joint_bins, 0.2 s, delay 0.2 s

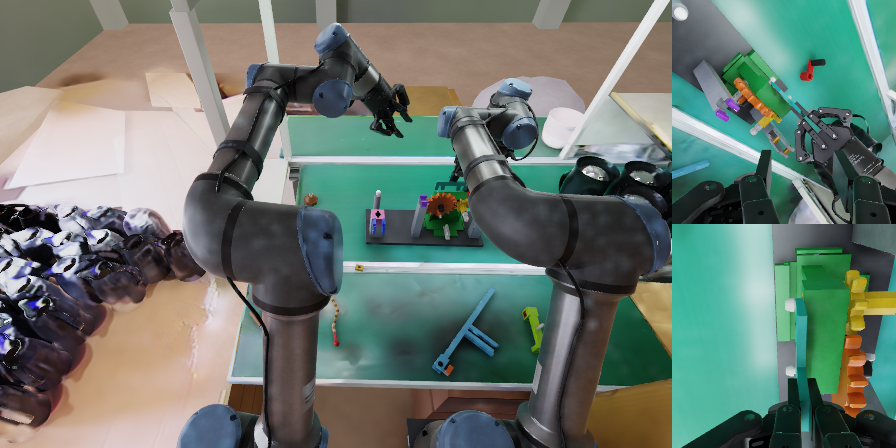R joints -94 -127 -62 -81 105 86, 734 -353 191, 1 25 -97, -100 2 0, 7. L joints -98 -120 -56 -79 53 -62, 707 -158 393, 13 -62 -77, 71 -49 51, 44. Camera -85 -1 914, 65 2 -76, 3 -100 -1

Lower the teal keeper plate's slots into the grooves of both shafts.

128 128 127 128 128 128 0 128 128 128 128 128 128 127
